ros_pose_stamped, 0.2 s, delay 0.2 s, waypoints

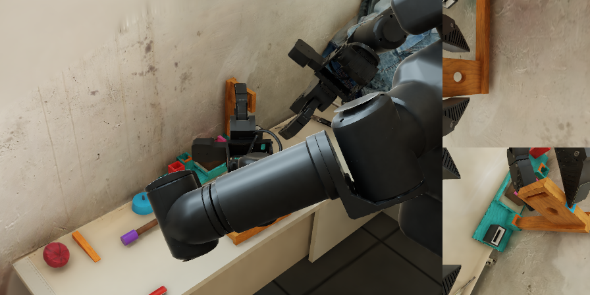R 436 -73 98, 48 29 -83, 50 -86 -1, 108. L 516 3 174, 77 -64 0, 0 0 100, 64. Camera -318 775 904, 60 -51 -61, -65 -76 0
right_pose: {position: {x: 0.4355, y: -0.0727, z: 0.0984}, orientation: {x: -0.923, y: -0.248, z: -0.282, w: 0.079}}
right_gripper: {position: 0.1078}
left_pose: {position: {x: 0.5161, y: 0.0026, z: 0.1741}, orientation: {x: 0.640, y: 0.297, z: 0.300, w: 0.642}}
left_gripper: {position: 0.0643}

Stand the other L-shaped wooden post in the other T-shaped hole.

right_pose: {position: {x: 0.4358, y: -0.0725, z: 0.0988}, orientation: {x: -0.923, y: -0.245, z: -0.284, w: 0.081}}
right_gripper: {position: 0.1074}
left_pose: {position: {x: 0.5016, y: 0.0154, z: 0.1754}, orientation: {x: 0.639, y: 0.295, z: 0.298, w: 0.645}}
left_gripper: {position: 0.0652}
